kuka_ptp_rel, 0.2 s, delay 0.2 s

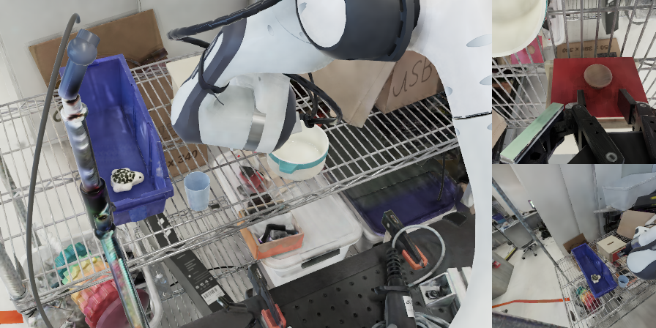R joints 5 46 6 -113 31 196 -26, 715 55 87, 58 1 -81, -2 100 0, 42. Camera -109 351 856, 64 -26 -73, -38 -93 0

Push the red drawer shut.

PTP_REL {A1 -0.04, A2 -0.01, A3 0.07, A4 -0.05, A5 0.01, A6 0.08, A7 -0.02}
GRIP(41.3)
